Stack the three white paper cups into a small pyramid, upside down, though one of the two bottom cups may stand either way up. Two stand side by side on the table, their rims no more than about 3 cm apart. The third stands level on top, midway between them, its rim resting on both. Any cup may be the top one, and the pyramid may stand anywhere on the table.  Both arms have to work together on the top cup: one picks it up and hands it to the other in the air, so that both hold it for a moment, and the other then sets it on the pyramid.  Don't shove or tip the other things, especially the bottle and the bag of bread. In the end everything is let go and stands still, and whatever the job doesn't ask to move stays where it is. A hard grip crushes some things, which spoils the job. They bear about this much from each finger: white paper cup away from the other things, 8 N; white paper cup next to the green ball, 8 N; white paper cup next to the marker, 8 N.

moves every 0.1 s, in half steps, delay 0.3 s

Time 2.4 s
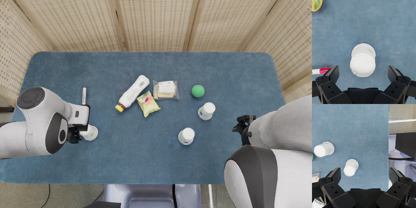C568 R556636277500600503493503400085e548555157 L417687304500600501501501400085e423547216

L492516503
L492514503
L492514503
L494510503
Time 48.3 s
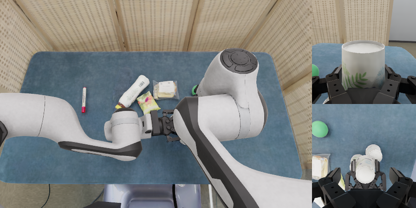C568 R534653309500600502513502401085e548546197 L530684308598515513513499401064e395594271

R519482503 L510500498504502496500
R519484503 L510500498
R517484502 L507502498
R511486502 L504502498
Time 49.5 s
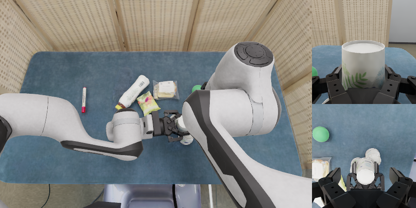C568 R539649309499600501513501401085e549546196 L532685308598513513513500401064e395597272

R501504501
R501504501
R501504501
R501504501
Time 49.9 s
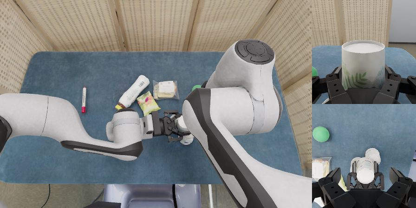C568 R539649309500600500513500401085e549546196 L532685308598513513513500401064e395597272

R501504501
R501504501
R500504503
R500504503
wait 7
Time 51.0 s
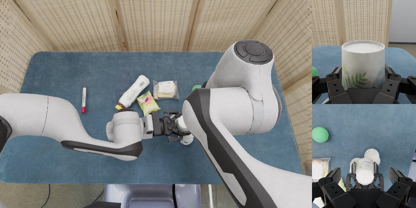C568 R539649309500600500513500401085e549546197 L532685308598513513513500401064e395597272

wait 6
L500500497497502500521
L500500497497502500521
L499500499497500500519
L499500499497500500507
hold
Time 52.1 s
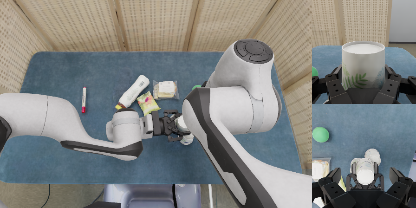C568 R539649309500600500513500401085e549546197 L532684308598513512512501401078e395597272

hold
hold
hold
hold
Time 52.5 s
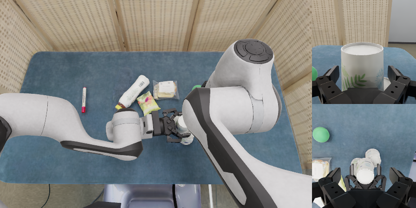C568 R539649310500600500513500401085e549546197 L532684308598513512512500401085e395596272

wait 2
L481498497
L462494495
L434492492
L415488490
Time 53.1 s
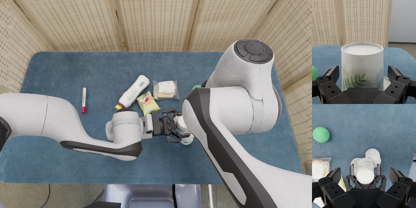C568 R539649310500600500513500401085e549546197 L531684308598513512512500401085e394596271

L423488490
L423482487
L431478486e476446452
L440476486e485444454
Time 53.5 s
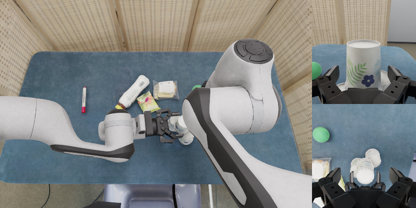C568 R539649310500600500513500401085e549546197 L521684307598513512513499401085e389593267

L450478490
L447468490
L440456492
L454464494
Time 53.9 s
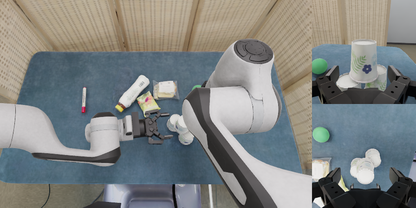C568 R539649310500600500513500401085e549546197 L512681306598512513513499401085e384588260

L470476497
L489488498
L501494499
L506494503
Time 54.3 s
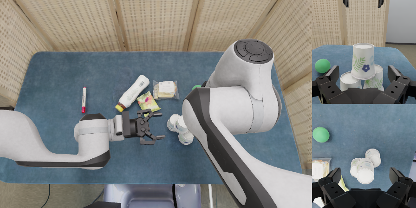C568 R539649310500600500513500401085e549546197 L503677304598513513513499401085e382581253

L506494505
L505494507
L503496508
L502498507
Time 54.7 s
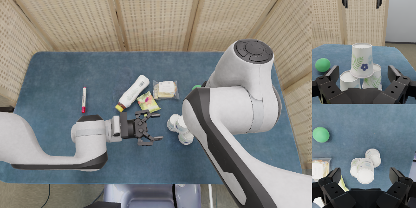C568 R539649310500600500513500401085e549546197 L503676303598513512512499401085e382579252

L500498508
L500500508
L502500507
L502500504
hold
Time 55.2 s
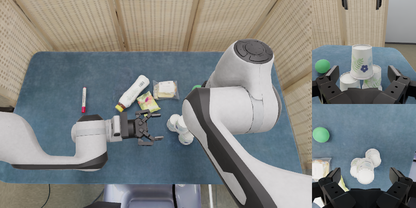C568 R539649310500600500513500401085e549546197 L503676304598513512512499401085e382579252

hold
hold
hold
hold
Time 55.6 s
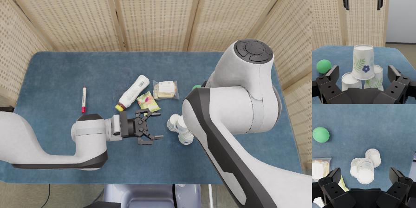C568 R539649310500600500513500401085e549546197 L503675304598513512512500401085e382579252

hold
hold
hold
hold
hold
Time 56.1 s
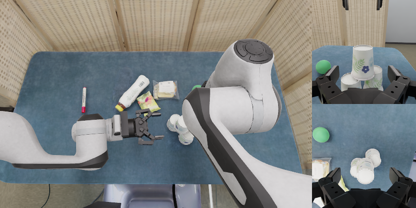C568 R539649310500600500513500401085e549546197 L504675304598513512512500401085e382579252

hold
hold
hold
hold
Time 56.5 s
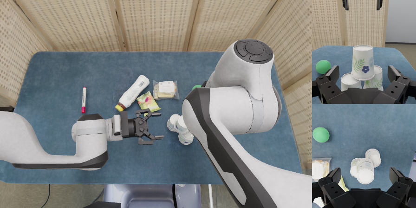C568 R539649310500600500513500401085e549546197 L504675304598513512512500401085e382579252

hold
hold
hold
hold
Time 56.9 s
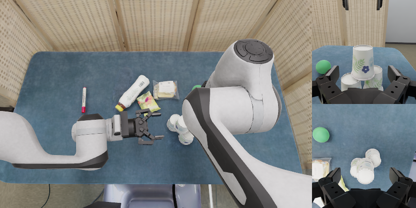C568 R539649310500600500513500401085e549546197 L504675304598513512512500401085e382579252

done
